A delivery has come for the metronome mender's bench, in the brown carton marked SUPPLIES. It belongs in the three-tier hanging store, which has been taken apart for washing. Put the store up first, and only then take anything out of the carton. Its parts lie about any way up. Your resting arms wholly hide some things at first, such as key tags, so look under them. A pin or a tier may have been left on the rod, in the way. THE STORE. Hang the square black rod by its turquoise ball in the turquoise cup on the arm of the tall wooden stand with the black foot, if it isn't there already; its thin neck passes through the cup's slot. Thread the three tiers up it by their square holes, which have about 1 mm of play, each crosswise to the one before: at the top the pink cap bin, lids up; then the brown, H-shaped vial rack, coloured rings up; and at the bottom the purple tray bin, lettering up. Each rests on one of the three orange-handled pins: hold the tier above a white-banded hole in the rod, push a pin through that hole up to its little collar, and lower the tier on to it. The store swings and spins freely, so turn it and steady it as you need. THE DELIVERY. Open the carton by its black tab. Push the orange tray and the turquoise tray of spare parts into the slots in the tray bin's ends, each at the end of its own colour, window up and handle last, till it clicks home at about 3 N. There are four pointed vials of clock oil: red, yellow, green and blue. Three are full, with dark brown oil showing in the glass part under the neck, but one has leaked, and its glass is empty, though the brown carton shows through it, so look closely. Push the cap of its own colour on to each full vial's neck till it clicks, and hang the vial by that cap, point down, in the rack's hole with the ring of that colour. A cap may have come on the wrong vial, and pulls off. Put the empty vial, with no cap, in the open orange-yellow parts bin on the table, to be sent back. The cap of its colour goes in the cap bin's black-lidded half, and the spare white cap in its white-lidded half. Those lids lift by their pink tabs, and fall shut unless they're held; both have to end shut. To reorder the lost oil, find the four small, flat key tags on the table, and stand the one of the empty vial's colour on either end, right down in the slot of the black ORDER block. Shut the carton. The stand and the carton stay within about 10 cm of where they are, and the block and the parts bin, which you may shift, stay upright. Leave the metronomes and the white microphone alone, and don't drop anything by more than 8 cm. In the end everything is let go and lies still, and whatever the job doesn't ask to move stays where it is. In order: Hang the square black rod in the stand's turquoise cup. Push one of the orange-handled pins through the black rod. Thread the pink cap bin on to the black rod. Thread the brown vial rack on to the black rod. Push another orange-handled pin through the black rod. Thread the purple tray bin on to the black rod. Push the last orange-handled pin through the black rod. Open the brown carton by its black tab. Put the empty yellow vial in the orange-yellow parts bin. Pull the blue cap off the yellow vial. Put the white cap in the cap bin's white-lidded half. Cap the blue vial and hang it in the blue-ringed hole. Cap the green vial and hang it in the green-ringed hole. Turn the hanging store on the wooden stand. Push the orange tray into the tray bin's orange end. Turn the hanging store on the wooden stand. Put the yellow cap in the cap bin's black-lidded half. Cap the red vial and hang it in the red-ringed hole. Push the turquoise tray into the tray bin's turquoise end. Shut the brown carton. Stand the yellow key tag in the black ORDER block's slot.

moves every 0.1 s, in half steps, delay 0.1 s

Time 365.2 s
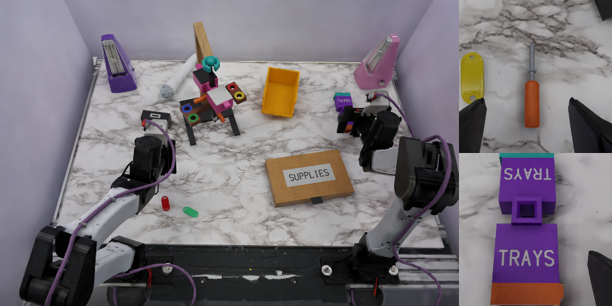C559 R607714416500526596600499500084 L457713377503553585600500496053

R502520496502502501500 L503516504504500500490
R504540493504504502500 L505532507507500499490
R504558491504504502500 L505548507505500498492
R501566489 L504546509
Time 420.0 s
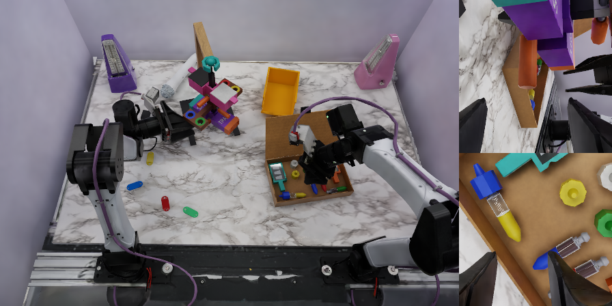C559 R559708357447584512534508594032 L479703397590511542519403485052

R473504469484438510500
R477500466486450511500
R478498467486458511500
R482498469487464509500
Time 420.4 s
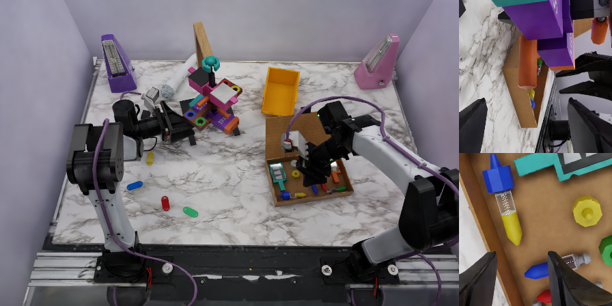C559 R558712357447585496511512599032 L479703397590511542519403485052

R487498473485468508500
R488500474485470508500
R488498474485474508500
R487492476487482509500
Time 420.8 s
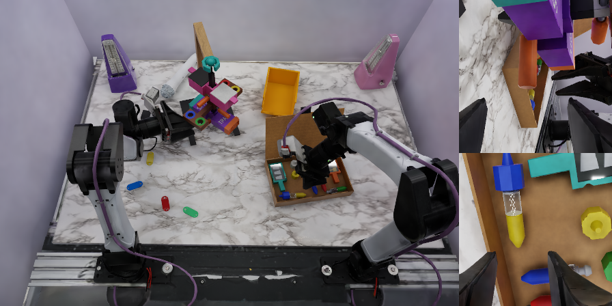C559 R558714356449585488498513599032 L479703397590511542519403485052

R487486478487488509500
R487482480488492510500
R487482480487494509500
R488484479487494509500
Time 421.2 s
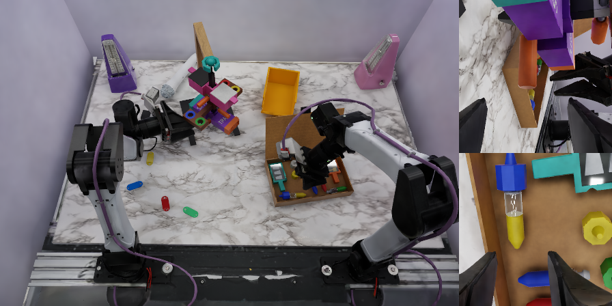C559 R558714355450585485494513599032 L479703397590511542519403485052

R489486481487496507500
R492492480488496505500
R495496484491498504500
R496498489
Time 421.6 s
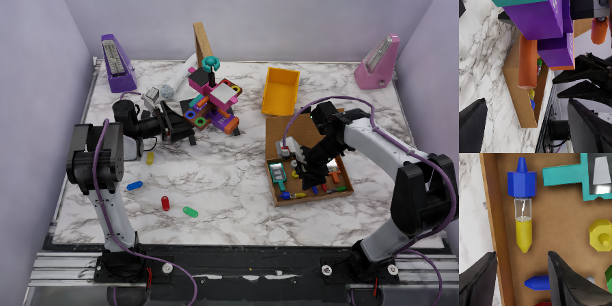C559 R556713354448583481491517598032 L479703397590511542519403485052

R500498496
hold
hold
hold
